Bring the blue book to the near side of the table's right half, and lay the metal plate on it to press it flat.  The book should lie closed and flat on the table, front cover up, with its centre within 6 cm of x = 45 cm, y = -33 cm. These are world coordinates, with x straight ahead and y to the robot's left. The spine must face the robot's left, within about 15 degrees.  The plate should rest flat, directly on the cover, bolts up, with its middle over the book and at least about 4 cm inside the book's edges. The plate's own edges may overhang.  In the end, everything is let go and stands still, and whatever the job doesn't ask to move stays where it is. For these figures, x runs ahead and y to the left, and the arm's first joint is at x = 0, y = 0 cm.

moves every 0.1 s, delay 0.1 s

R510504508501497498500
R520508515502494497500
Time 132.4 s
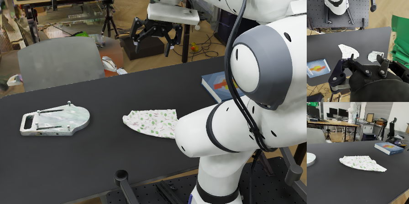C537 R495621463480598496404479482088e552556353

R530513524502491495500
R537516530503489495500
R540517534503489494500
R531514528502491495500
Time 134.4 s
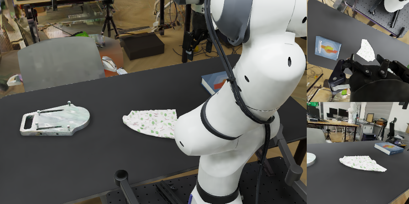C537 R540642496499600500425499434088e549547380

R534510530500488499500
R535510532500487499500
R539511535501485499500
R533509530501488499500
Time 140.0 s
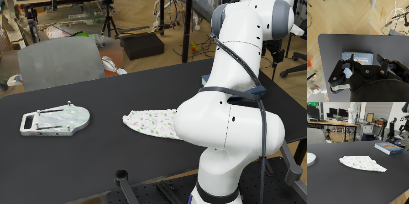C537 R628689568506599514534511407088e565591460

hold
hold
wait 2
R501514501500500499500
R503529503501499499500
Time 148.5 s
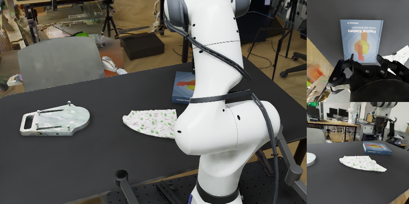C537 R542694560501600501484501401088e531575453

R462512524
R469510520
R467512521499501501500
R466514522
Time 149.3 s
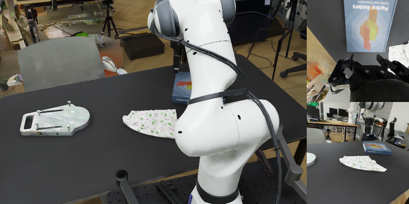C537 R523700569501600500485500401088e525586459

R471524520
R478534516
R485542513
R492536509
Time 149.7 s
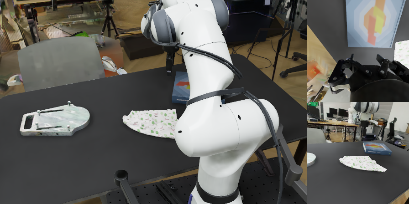C537 R516708572501600499486499401088e523594463

R495539509
R496540510502502502500
R504536509502502502500
R511532507502502502500
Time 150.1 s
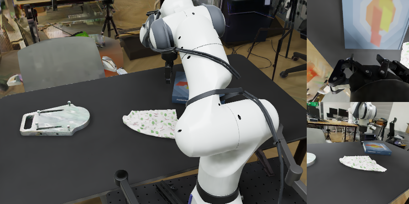C537 R516719572502600498486498401088e522601465

R520521505502502503500
R526511504502501503500e518502505
R529504507502505504500
R533502509502508503500
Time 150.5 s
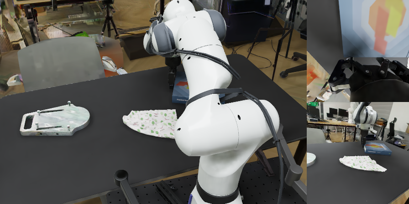C537 R521724573501600499484499401088e525604467

R544501510502513501500
R550501512503516501500
R555502511503519500500
R557503511503521500500
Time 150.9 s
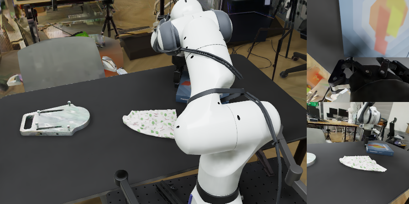C537 R529723575500600500475500403088e529604468

R558503509503522500500
R558504507503523500500
R557504504502523500500
R557505501502523500500
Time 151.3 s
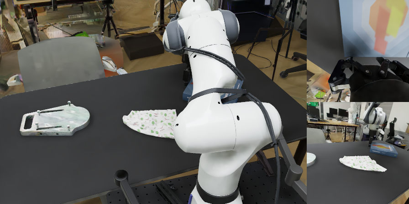C537 R543722577499600502457501409088e534604469

R557506498501523500500
R557506495500523500500
R556506492499523499500
R556506489499523500500
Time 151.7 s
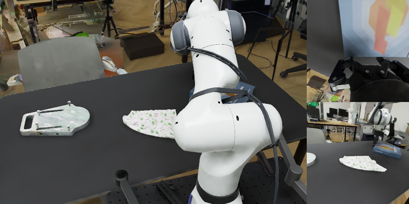C537 R559722576499600503438502421088e539604469

R554506484498523500500
R553505481497523500500
R552505476496523500500
R551505472497523501500
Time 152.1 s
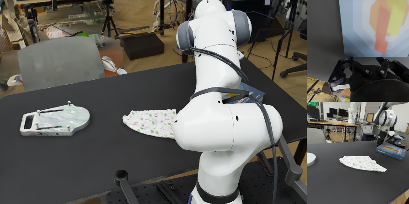C537 R573723574500600502424502435088e543605469

R549505469497522501500
R547504465497522501500
R545503461498523501500
R543501459498523501500
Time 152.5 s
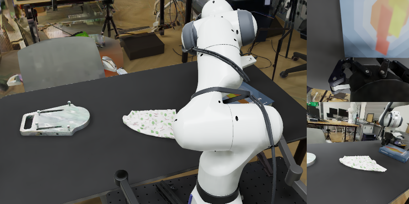C537 R584724569501600501415501448088e546604469

R539500458499522501500
R535499458499521501500e511475490
R528498461499518501500e509475490
R522497464499516501500
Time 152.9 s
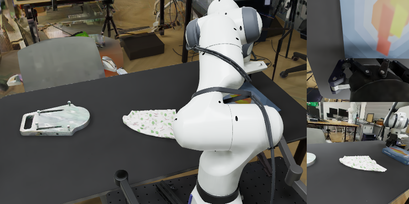C537 R596725561501600500406501466088e549601468

R512489483500512501500
R503481501500509501500
R498459504500507501500
R495439503499505501500
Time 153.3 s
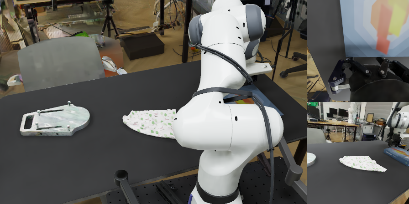C537 R599722560501600501404501474088e550597466

R487425496499503501500
R477419491
R469422484
R463428478498503501500
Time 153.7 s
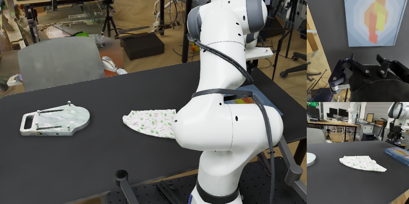C537 R595700562501600501403501474088e547588462

R472451478498503501500
R483473480498502501500
R494491482
R500500485
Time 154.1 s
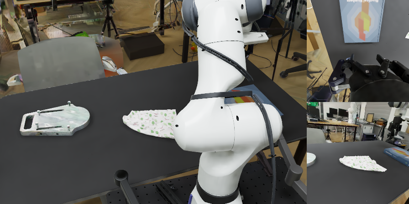C537 R587688560500600501403500474088e543579456

R502502487
R501500491
R500497493
R499496496
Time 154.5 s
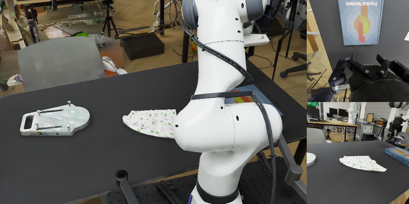C537 R588689557500600499403500475088e543578456

R498496498
R498497499
hold
hold
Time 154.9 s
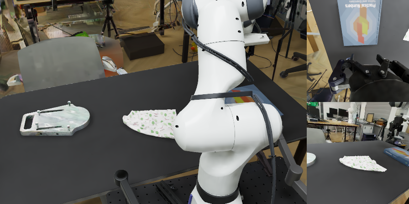C537 R587687556500600499403499476088e543577455

R501502501
R502502502
R502501502
R502501502
R501501502
R501501502
R501501502
R501501502
R501501502
R501501502
R501501502
R501501502
R501501502
R489501499500497500500
R477501496500493500500
R463501492500489500500
R453501487501485500500
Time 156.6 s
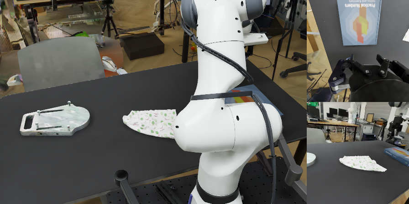C537 R585688557501600499404500474088e542577454

R447498483501483501500
R459495482501487502500
R460493480500486503494
R460493479500485503494
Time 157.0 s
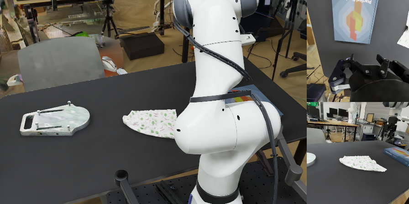C537 R572690555502600499408502461087e537574452

R455493478500483502500
R463494481501486502500
R460494481501486502500
R459494480500484502500
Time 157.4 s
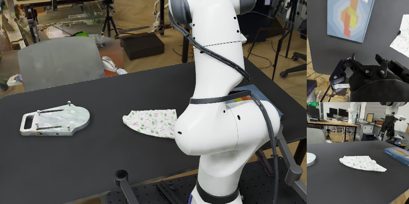C537 R560689552502600500415501448081e534570448

R454495478500482502500
R463494481500486502500
R462494481500485502495
R461494480500484502495
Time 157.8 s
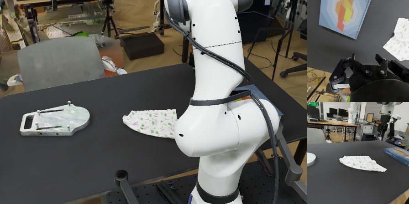C537 R548689549502600499423501437080e531568445

R457495479501482502500
R452495478501481502500
R450495478500480502500
R453494478500480502500
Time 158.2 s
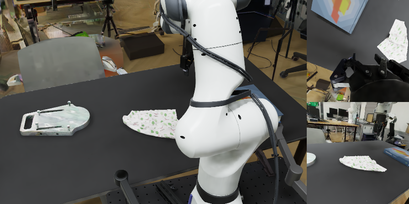C537 R535689545501600500435501424076e529565442

R454494479500480502495
R455494479500480502495
R457494479500480501500
R456494479500480501500
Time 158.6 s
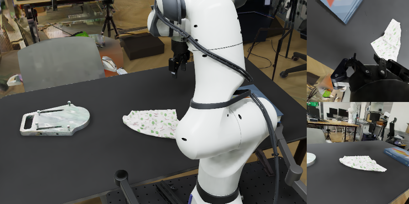C537 R521689542501600499450500414071e526564439

R455494479500479501500
R458495480500481502500
R458495480500480502495
R458495480500480501495
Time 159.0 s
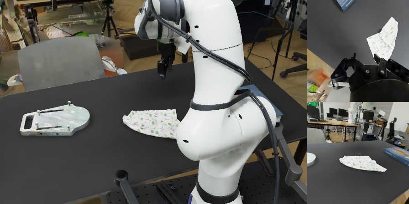C537 R508689538501600499467500406070e523563437

R461495481500481501500
R459495481500480501500
R458495481500479501500
R461495482500480501500
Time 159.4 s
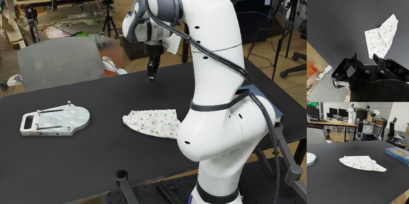C537 R496689535501600499482500402066e521563436

R459494482500480501495
R458494483500479501495
R462494485500481501500
R461494487500481501500
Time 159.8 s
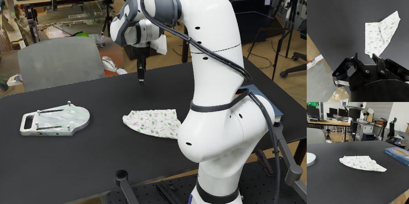C537 R482689530501600500504499400061e518563434

R459494487500480501500e497500498
R463495489500481501500
R460496489500481501495
R459497489499480501495
